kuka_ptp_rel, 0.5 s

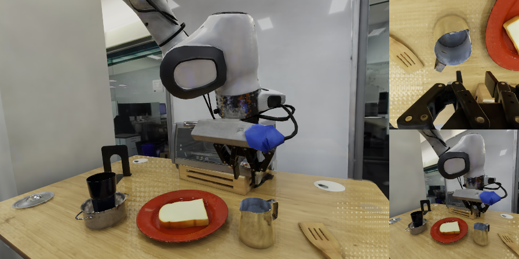R joints -40 27 5 -119 30 159 -56, 530 -367 144, 33 2 -95, 12 99 6, 40. Camera 80 -468 326, 88 45 -14, 45 -89 -6

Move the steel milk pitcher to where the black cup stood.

PTP_REL {A1 -0.34, A2 0.11, A3 0.35, A4 -0.19, A5 -0.10, A6 0.23, A7 -0.02}
